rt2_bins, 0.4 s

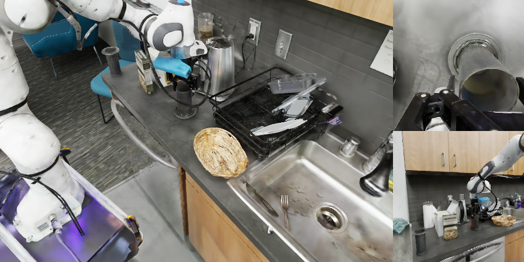R 547 -103 226, 0 0 -100, -11 99 0, 77. Camera -109 -656 851, 57 43 -70, 59 -80 0

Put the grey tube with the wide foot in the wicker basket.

0 128 129 128 128 128 128 184
